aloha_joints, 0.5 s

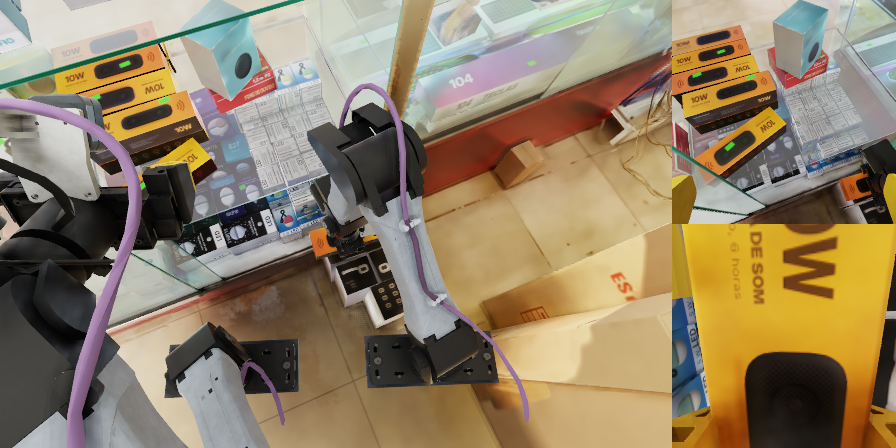R joints 26 143 49 12 11 101, 290 -50 284, 21 -10 -97, -95 -27 -18, 58. L joints 40 39 65 -65 32 25, 190 206 798, 84 2 -54, 1 -100 -2, 93. Camera -1 -1 1137, 35 -2 -94, -4 -100 1
[0.693, 0.682, 1.134, -1.136, 0.553, 0.429, 1.00, 0.461, 2.494, 0.854, 0.214, 0.185, 1.754, 0.62]

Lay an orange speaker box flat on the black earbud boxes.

[0.693, 0.682, 1.134, -1.136, 0.553, 0.429, 1.00, 0.456, 2.594, 0.893, 0.239, 0.192, 1.758, 0.19]
